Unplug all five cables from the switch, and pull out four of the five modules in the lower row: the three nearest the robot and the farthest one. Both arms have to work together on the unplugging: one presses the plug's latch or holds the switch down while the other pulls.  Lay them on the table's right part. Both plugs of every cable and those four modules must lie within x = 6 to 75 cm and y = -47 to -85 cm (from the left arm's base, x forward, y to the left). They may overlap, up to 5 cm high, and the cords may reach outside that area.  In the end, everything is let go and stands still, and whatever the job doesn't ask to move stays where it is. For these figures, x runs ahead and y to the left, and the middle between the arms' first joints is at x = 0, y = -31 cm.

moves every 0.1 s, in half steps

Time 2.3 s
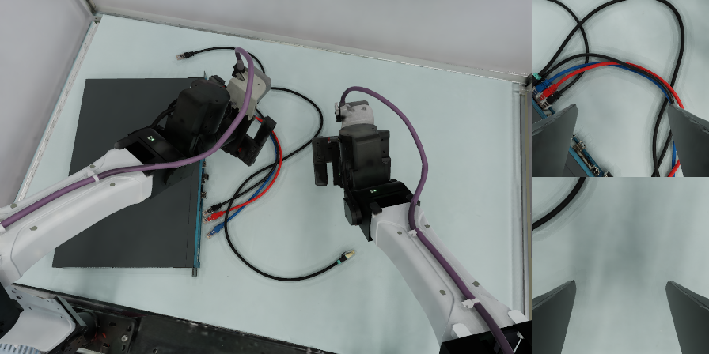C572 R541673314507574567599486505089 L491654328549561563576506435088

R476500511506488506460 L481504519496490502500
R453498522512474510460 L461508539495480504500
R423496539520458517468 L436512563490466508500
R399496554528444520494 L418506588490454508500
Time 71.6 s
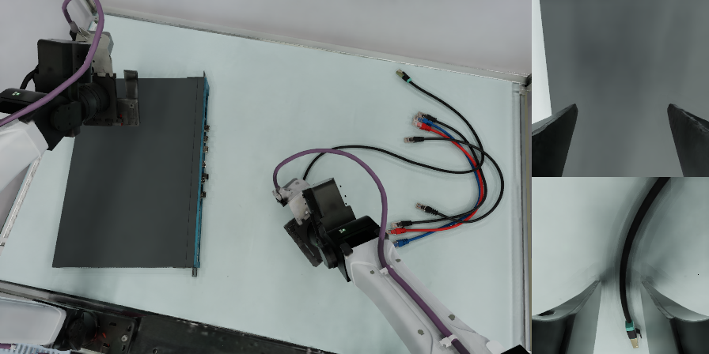C572 R525687272482596521577501564040 L421656338491578562599512500088

R500502507
R501502506
R502502504
hold
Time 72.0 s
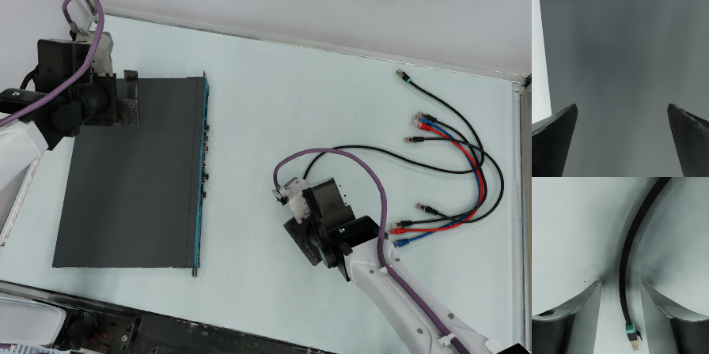C572 R525687273481596521578501563040 L421656338491578562599512500088

hold
hold
R502500501501500498461
R502500501501500498461
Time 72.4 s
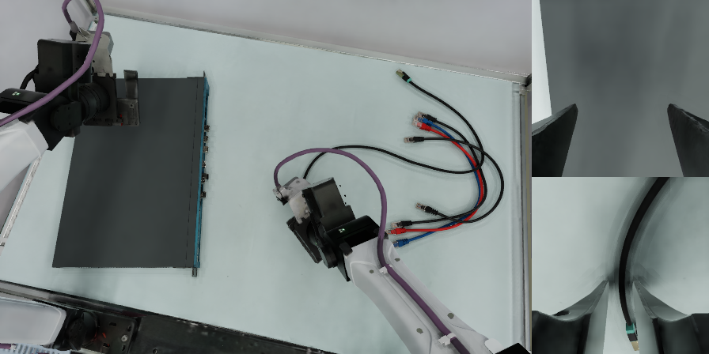C572 R525687273482596521578501562025 L421656338491578562599512500088

R514484497501498498476
R524468492498496499500
R556468479494486494500
R584468468491476492500
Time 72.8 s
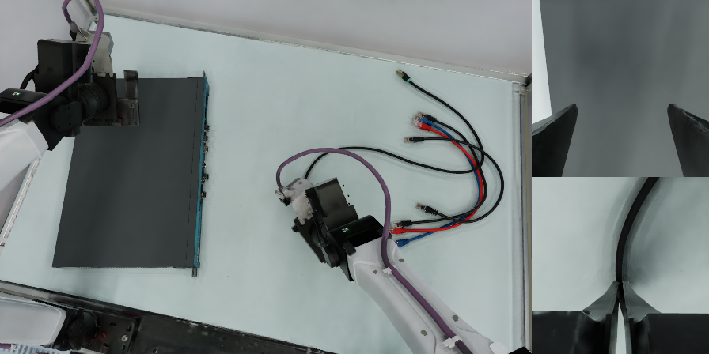C572 R527687272483596520578501563005 L421656338491578562599512500088

R583484470493476493496
R564502467493480496496
R530508472494482501496
R510500480496486502496
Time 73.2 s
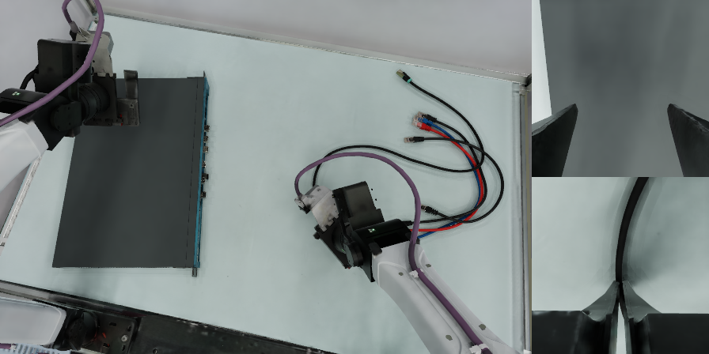C572 R539687269487598516575499567005 L421656338491578562599512500088

R500490493501488506496
R498490492498492506496
R498490492498492506496
R498490492498494506496
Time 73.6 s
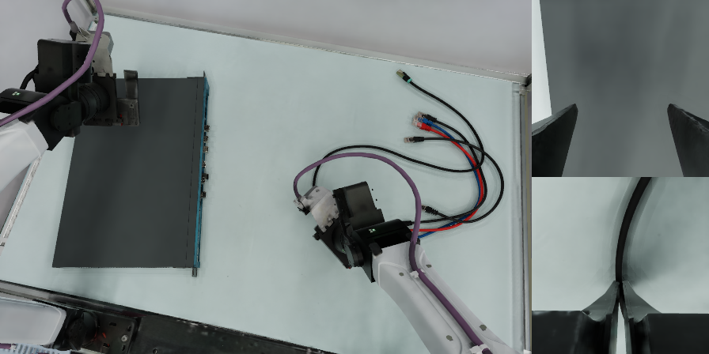C572 R539687269486598516572499569005 L421656338491578562599512500088

R498490492498496506496
R500492493
R500494496
R500498496
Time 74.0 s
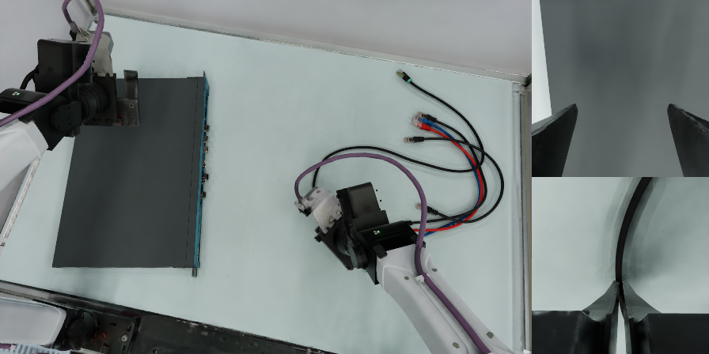C572 R538686268483597516571501570005 L421656338491578562599512500088

hold
hold
hold
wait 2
R502474501501500498522
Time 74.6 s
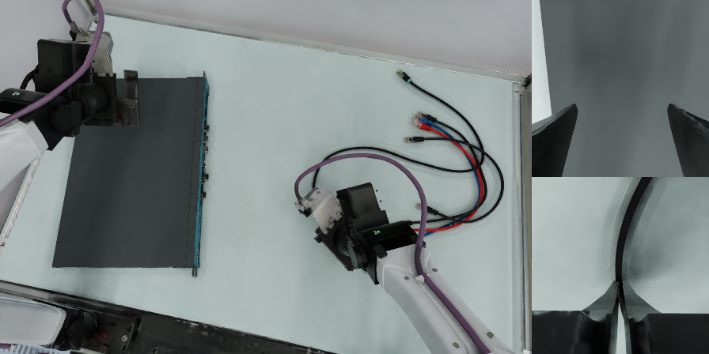C572 R538686267483597515571502570006 L421656338491578562599512500088

R502448501501500498522
R489422524506496506519
R474406552514492516500
R445430598522482533500
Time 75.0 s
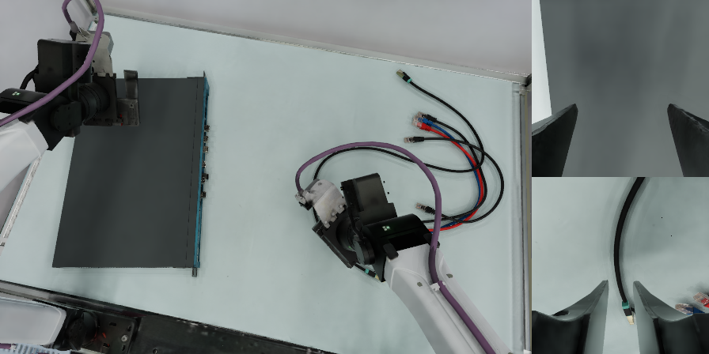C572 R537677270481597517571501571026 L421656338491578562599512500088

R420462625526474548500
R401488648529466559500
R387502665533464564500
R380496677540462568500
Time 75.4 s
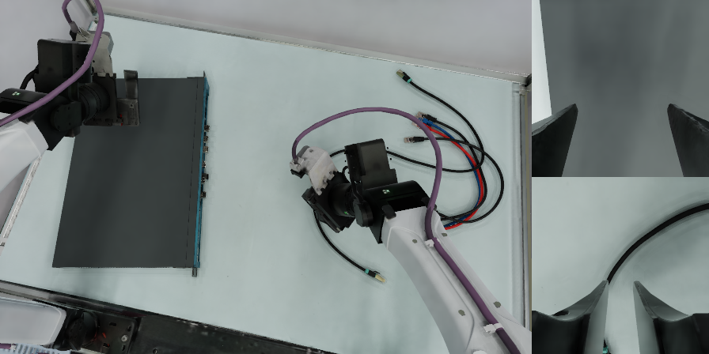C572 R525675290454586523560511579026 L421656338491578562599512500088

R374482686546460572500
R372474689551460576500
R373472687551460576500
R376470679551460576500
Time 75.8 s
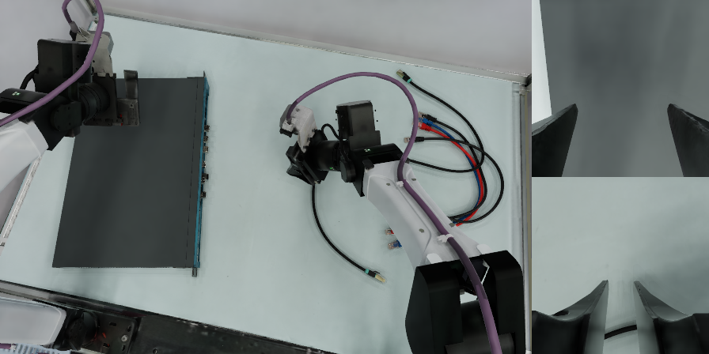C572 R509676316426562527543512589026 L421656338491578562599512500088

R377468673550460577500
R377476637542460567500
R378486602533460559500
R376502549521460545500
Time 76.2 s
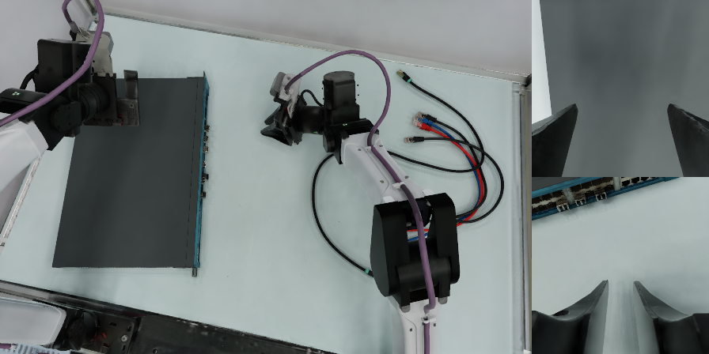C572 R496677337410535525529507596026 L421656338491578562599512500088

R369514511516458534500
R370518488509464523500
R379516485506474516500
R404510491504484509500
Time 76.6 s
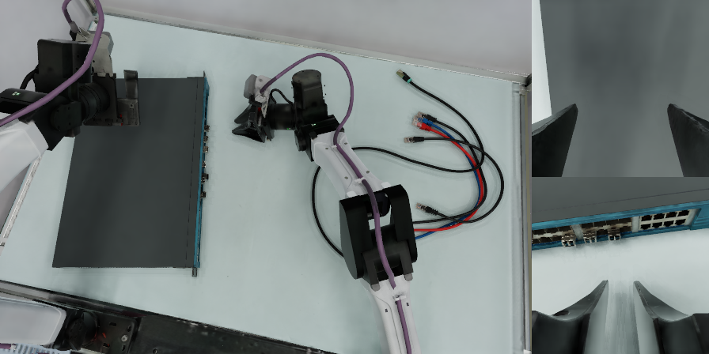C572 R479681339403523511512504599026 L421656338491578562599512500088

R425506499503492507500
R452504505503496507500
R471508505
R482514503
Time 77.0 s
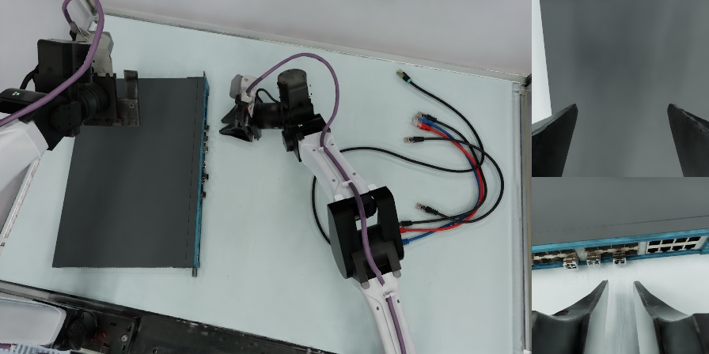C572 R472680339402520508509504600026 L421656338491578562599512500088

R483512504
R483510504
R485510505
R486510503
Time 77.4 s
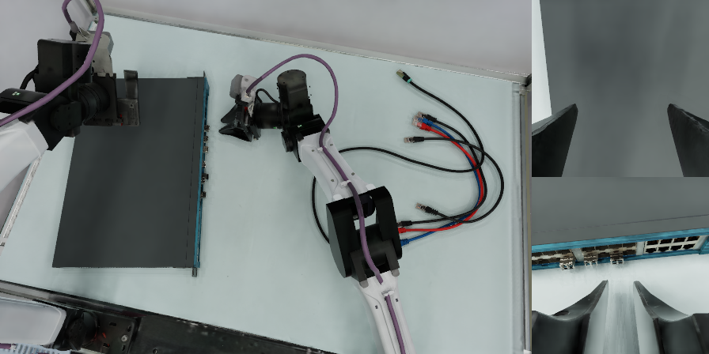C572 R471681339402519508509503600026 L421656338491578562599512500088

R488506500
R491500499
R496494500
R501494503
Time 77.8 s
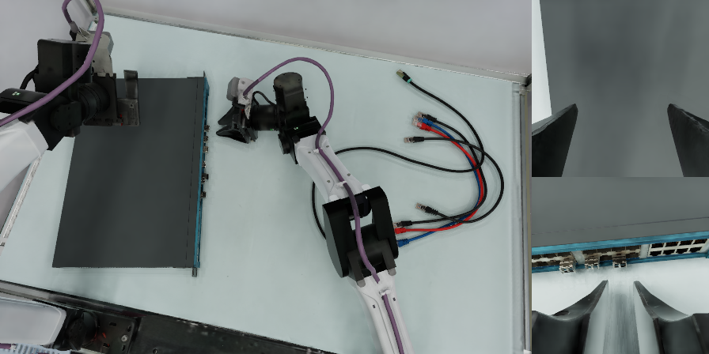C572 R469682339402519507508503600026 L421656338491578562599512500088

R502496504
R503496502
R503498502
R503498502
R503498502
R503498502
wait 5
R494498501
R485500502
R479500503
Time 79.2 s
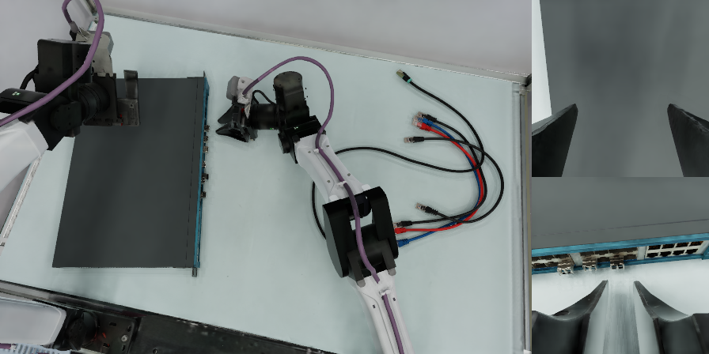C572 R469681340402519509509502600026 L421656338491578562599512500088

R473504502
R468518494
R465534487490500496500
R474540486488500497500
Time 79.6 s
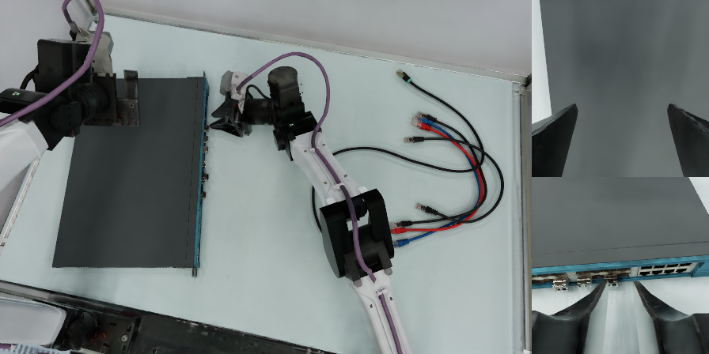C572 R466678341402518509509499600026 L421656338491578562599512500088

R481536488488500497500
R491528492490500496500
R494524494492500497500
R494524494494500498500
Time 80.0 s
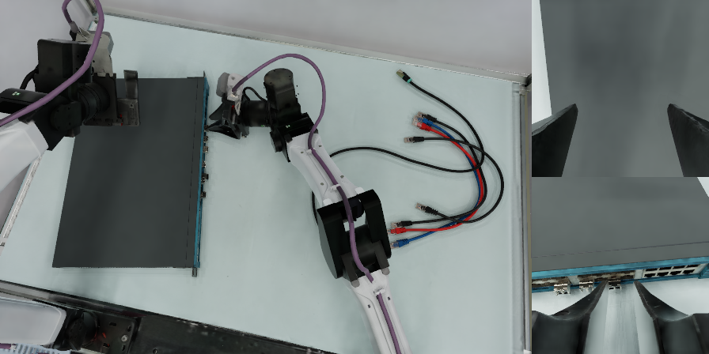C572 R465679340402519509509500600026 L421656338491578562599512500088

R494524494494498498500
R494522494
R494518494
R495512492
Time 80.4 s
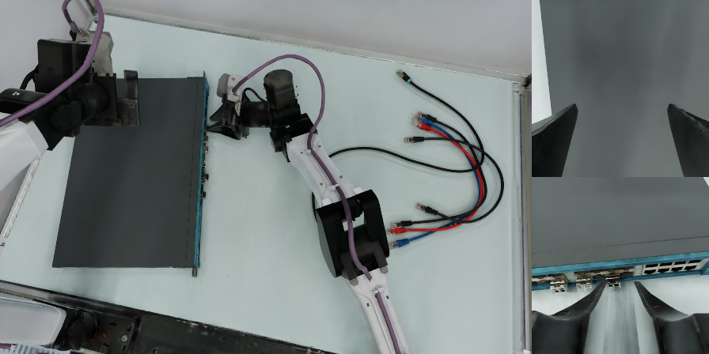C572 R465681341402519509510502600026 L421656338491578562599512500088

R495508492
R495508492
R495506492
R495506492
R495504492
R494504494
R494504494
R496504495
R496504495
R496502495
R496502495
R496502495
R496502495
R496502495
R496502495
R496502495
R504502493
R513502491
R513504491
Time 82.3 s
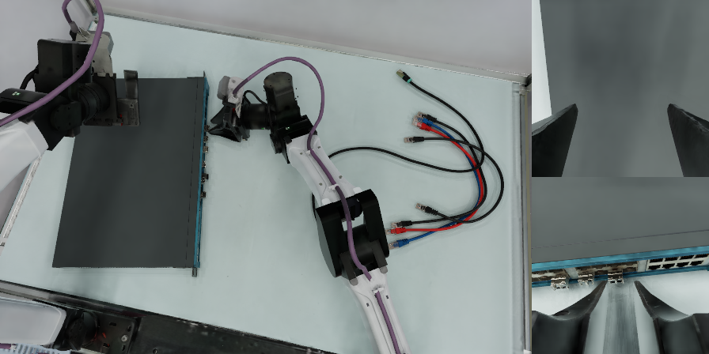C572 R465683340402520508509503600026 L421656338491578562599512500088

R512496493
R512484503
R512484508
R509484508
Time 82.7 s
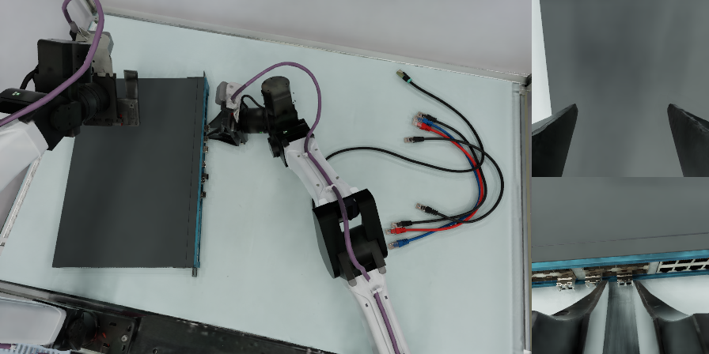C572 R463685338402519506507503600026 L421656338491578562599512500088

R506484509498506499500
R506484509498506499500
R506484509498506499500
R506484509498506499500
R506484509
R506484509
R506484509
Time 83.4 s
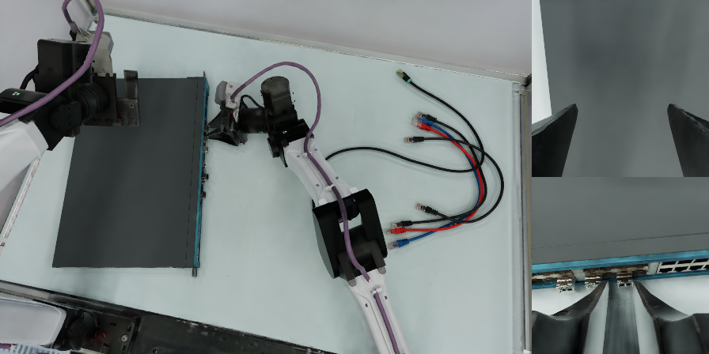C572 R463684338402519507507504600026 L421656338491578562599512500088

R506484509
R507486507
R507486507
R507486507
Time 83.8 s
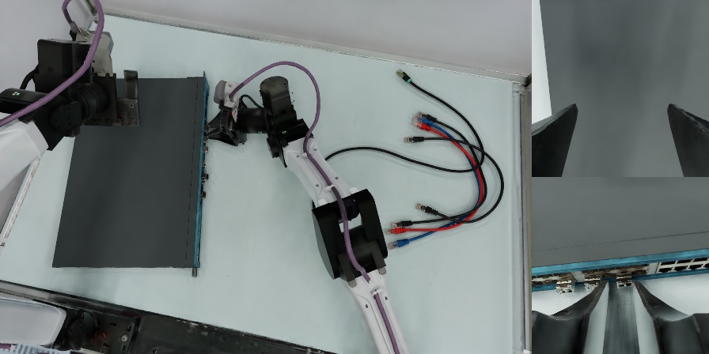C572 R463684338402520508509505599026 L421656338491578562599512500088

R507486507
R507486507
R507486507
R506486506
R506488506
R506488506
R504488505
R501488503
R501488503
R501488503
R501488503
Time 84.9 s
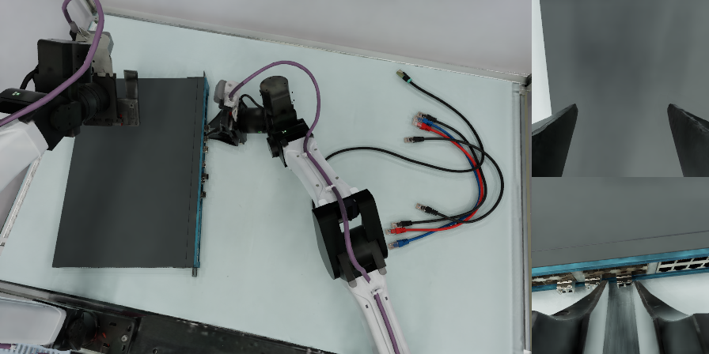C572 R463684338402520508509505599026 L421656338491578562599512500088

R499490502
R499490502
R499492502
R499494502
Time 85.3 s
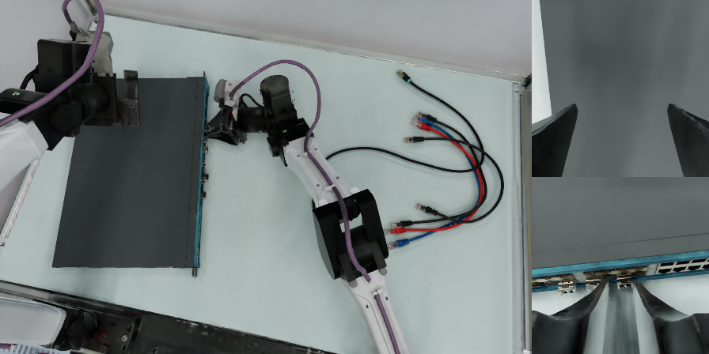C572 R463684338402520508509505599026 L421656338491578562599512500088

R499496502
R499496502
R499496502
R499496502504500500475
R499496502504500500475
R498498499502498501484
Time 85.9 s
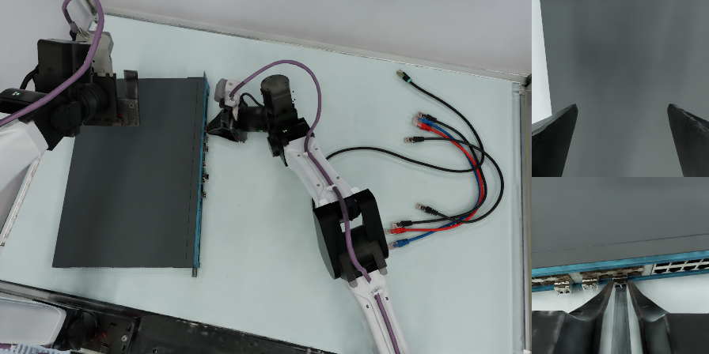C572 R463683339402520509510503599013 L421656338491578562599512500088

R498498496500498500488
R498498496500498500488
R498498496500498500488
R518498497
R536496499
R557496501
R574496502
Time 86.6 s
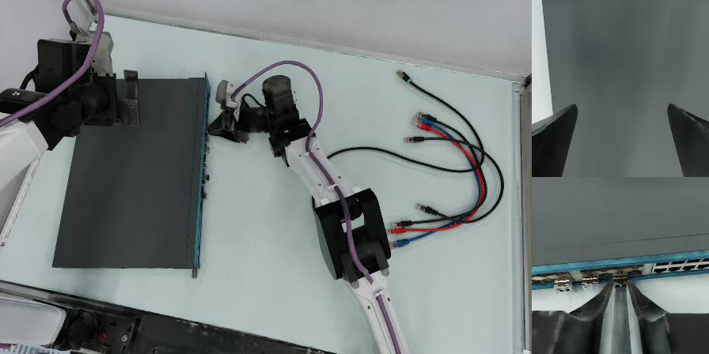C572 R464683338402520509510502600013 L421656338491578562599512500088

R589494505
R596494509
R602480511501508498490
R610466513503516495490
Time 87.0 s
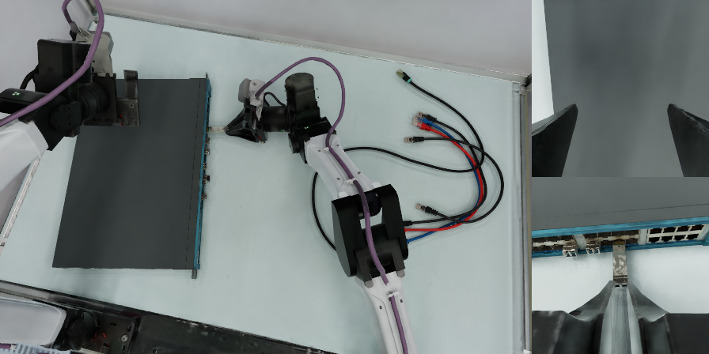C572 R477682338402519507508504600013 L421656338491578562599512500088

R637450509501526491490
R648444507502532489490
R652474478497536486490
R655508459494540484490
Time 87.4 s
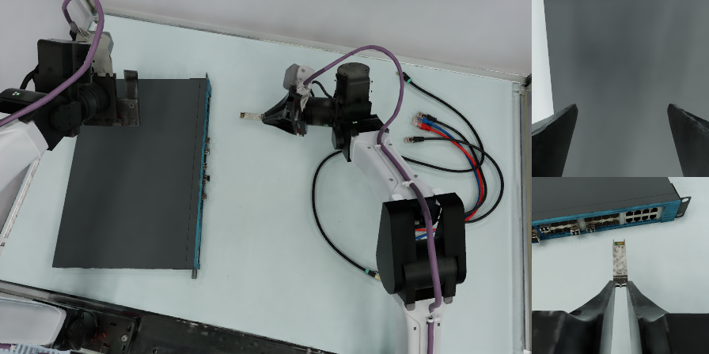C572 R497668338404520518519501598013 L421656338491578562599512500088

R661540444490542482490
R667552447493544481490
R672550451496544481490
R674544447497544479490
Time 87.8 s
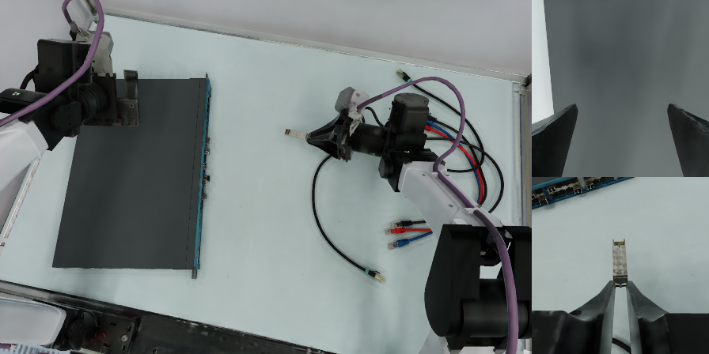C572 R524668325410526536538505592013 L421656338491578562599512500088

R673542444497542479490
R672542439494542480490
R661554437489540481490
R652568433485538483490
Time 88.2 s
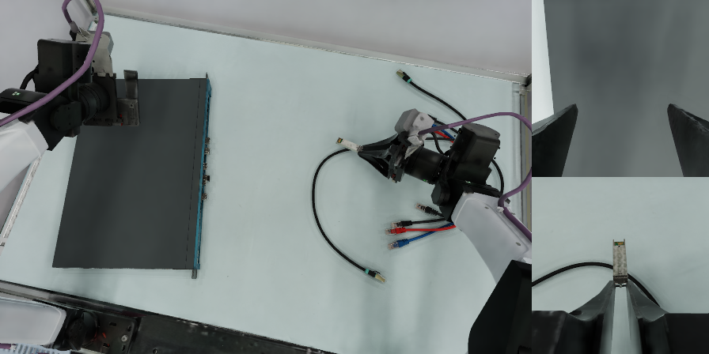C572 R551666317421529554556499583013 L421656338491578562599512500088

R613592446483526486490
R576610459483516489490
R542616472484508492490
R521626475482504495490
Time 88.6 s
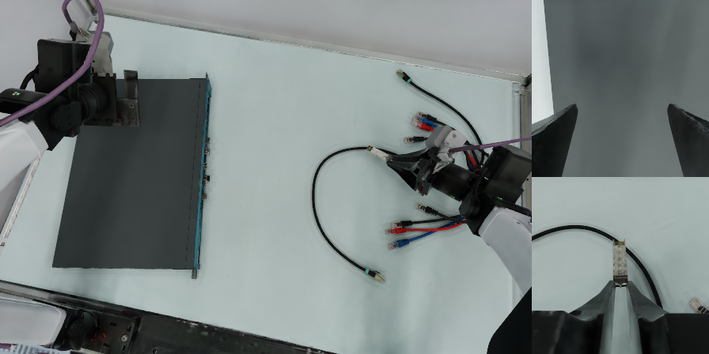C572 R563669314427531561563495578013 L421656338491578562599512500088

R512616474479504499490
R510594478481504500490
R509572482484504499490
R508564484485504498490
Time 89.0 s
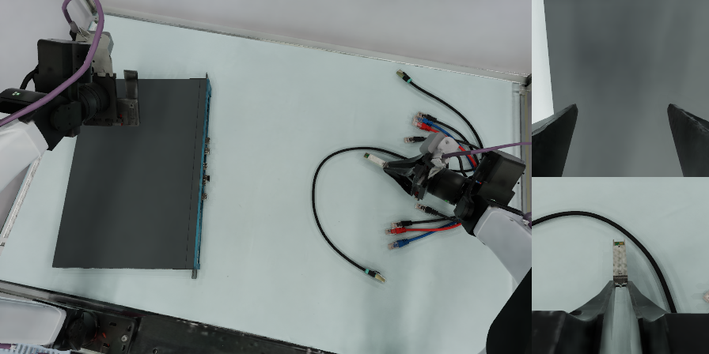C572 R564675313426532559562497578013 L421656338491578562599512500088

R505564484484504499490
R505564484484504499490
R505560484484504499490
R504548486487504499490
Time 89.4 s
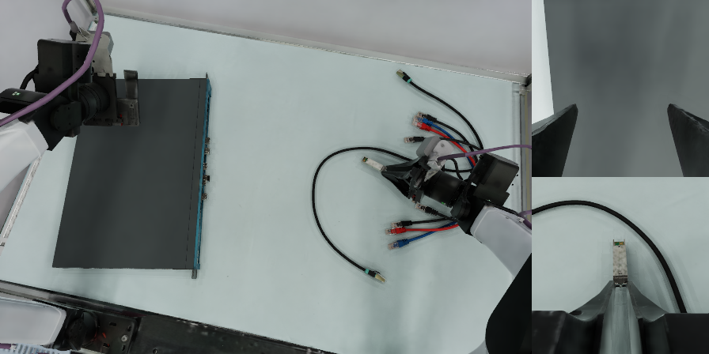C572 R564680312426534558562499579013 L421656338491578562599512500088

R505528489491504499490
R502512494494504498490
R501504498
hold
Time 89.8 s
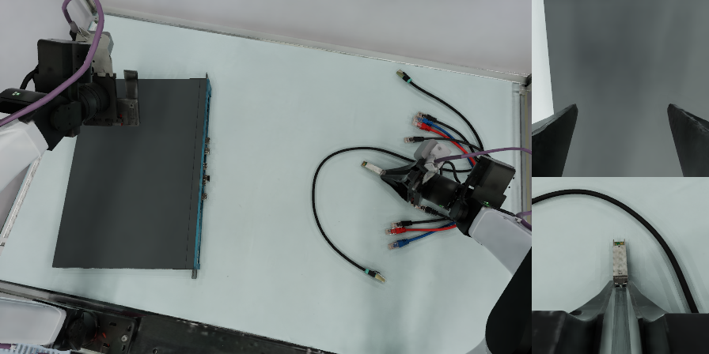C572 R564683311427536558563501578013 L422656338491578562599512500088

hold
R502478497497502501514
R506454494497502501514
R475430498499494502513
R441402510505488503500
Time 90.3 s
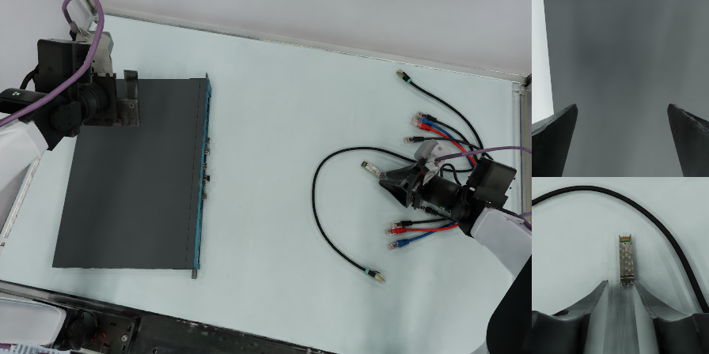C572 R564682309427539557564506577026 L422656338491578562599512500088

R389408529511478505500
R347428542515470507500
R322452548512466510500
R324462553514470511500
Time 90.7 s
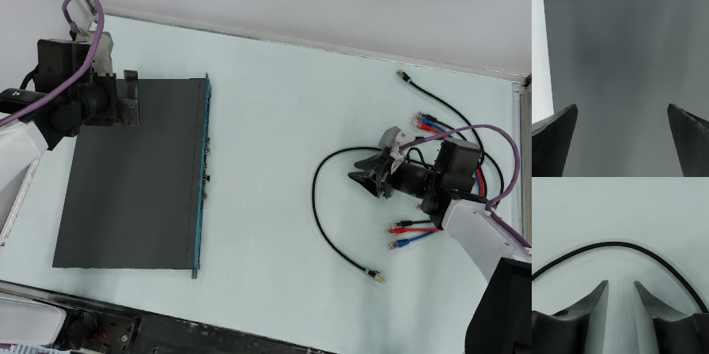C572 R541675312418536546551505586026 L422656338491578562599512500088

R332468559514472511500
R334474560513474513500
R331472560513474513500
R329468559513472513500
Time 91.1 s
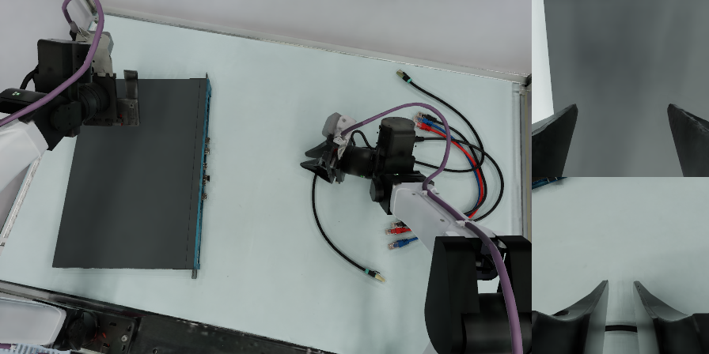C572 R515676318411531533536506593026 L422656338491578562599512500088

R330472555513470513500
R334478548512466515500
R351498533509462515500
R365516518506458516500
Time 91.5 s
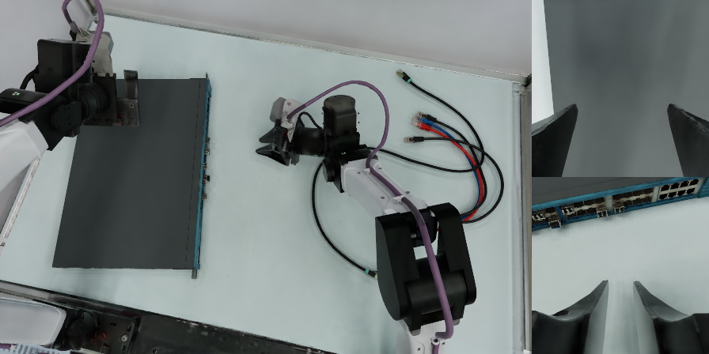C572 R491677326406526520521502598026 L422656338491578562599512500088

R383522501504456517500
R392522488502456515500
R405508482501466513500
R413494480501474510500
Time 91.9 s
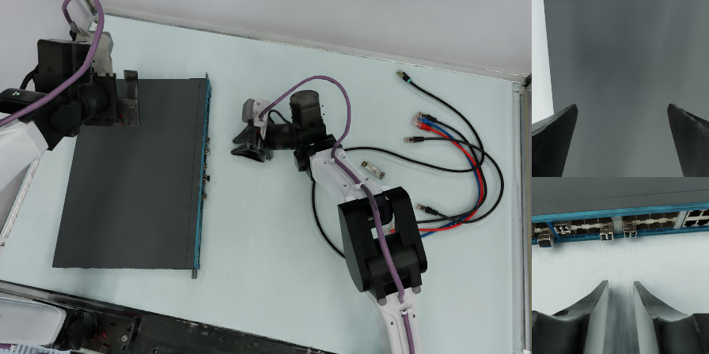C572 R477684327403522506506503600026 L422656338491578562599512500088

R425484480502482508500
R433480486503488507500
R444484488501490506500
R449484494501494506500
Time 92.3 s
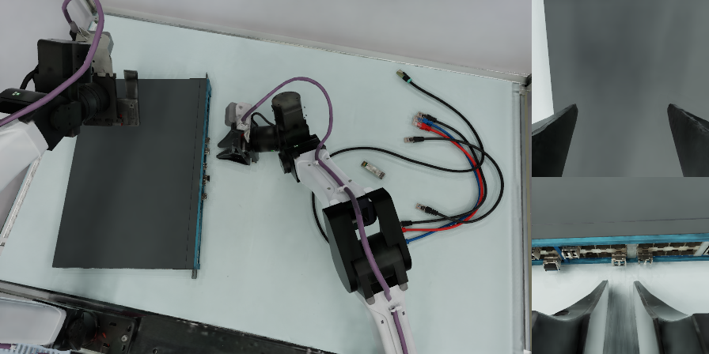C572 R470684325402521501502504600026 L422656338491578562599512500088

R461482501504496505500
R472480503506496506500
R479480503506496506500
R481480504506496506500
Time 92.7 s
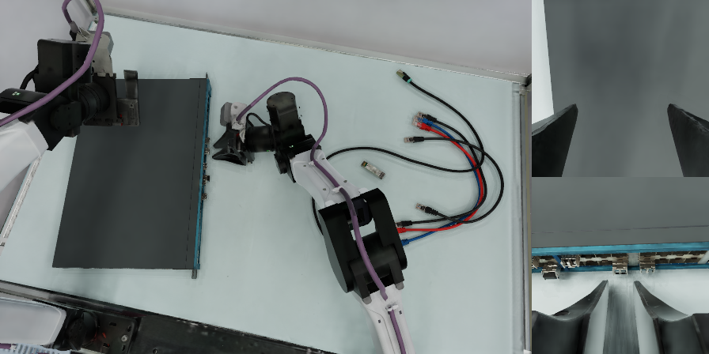C572 R467684324402521500501505600026 L422656338491578562599512500088

R481480504507496504500
R481480504507496504500
R483482501507496504500
R486488496505496503500
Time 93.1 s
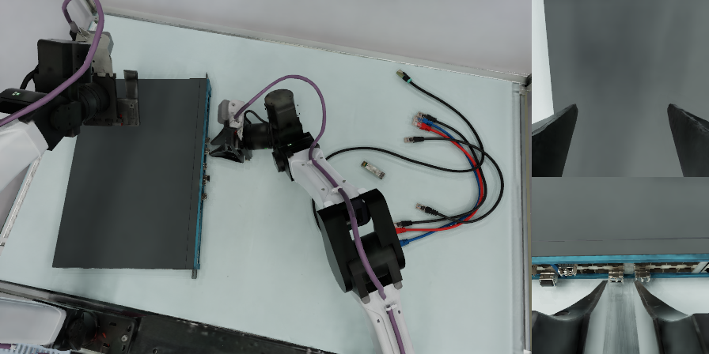C572 R466683325402520500501503600026 L422656338491578562599512500088

R493494496
R497498498
R497498498
R497498498
R497498498
R498498496
R498498496
R498498496
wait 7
R507498497
R514498497
R512498496
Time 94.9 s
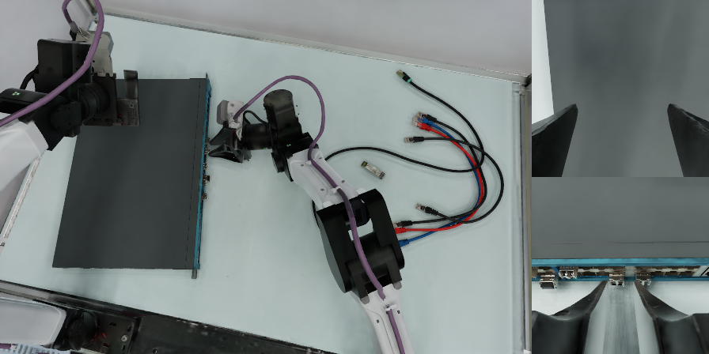C572 R465682325402520500500502600026 L422656338491578562599512500088

R512498496
R509498496
R505498496
R502498497
R498498496
R498498496
R498498496
R498498496
R498498496
R498498496
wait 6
R502498497
R506498494496500500500
R505498489
R504498486
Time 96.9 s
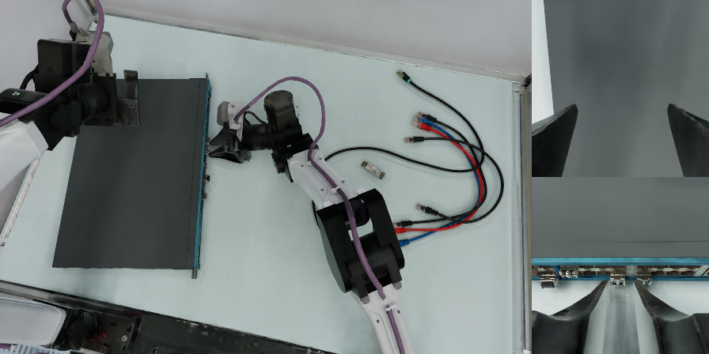C572 R465683324402519499499502600026 L422656338491578562599512500088

R500498488
R500488500
R500484507
R497482508
R499482509
R499482509
R499482509
R499482509
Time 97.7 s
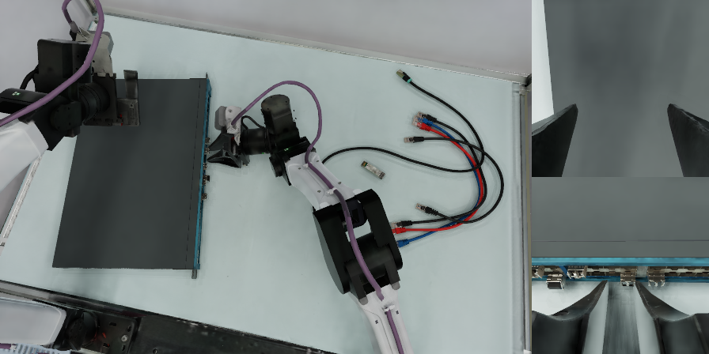C572 R464684323402520498498503600027 L422656338491578562599512500088

R499482509
R499484509
R499484509
R500484507
